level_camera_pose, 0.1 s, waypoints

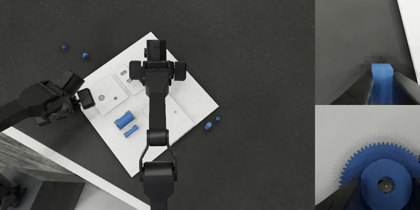R -2 864 401, 2 85 53, 100 0 -3, 30. L -302 868 249, -8 98 19, 92 0 39, 9. Camera 897, -1 96 29, 100 1 0
R499716350502585553600500497030 L424717312492598519592500539009

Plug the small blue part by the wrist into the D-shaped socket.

R499717350501585553600500498023 L424717312492598519592500539002
